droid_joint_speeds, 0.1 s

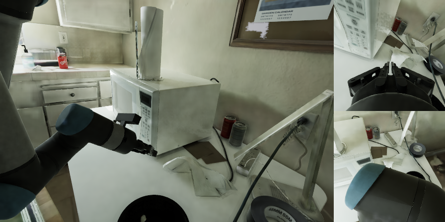R joints -220 -65 147 -217 -61 -49, 514 -104 115, 78 -3 -63, 21 -93 30, 8. Camera 251 -500 471, 58 72 -38, 80 -60 7

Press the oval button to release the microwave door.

[-0.04, 0.21, 0.11, -0.28, 0.25, 0.25, 1.00]
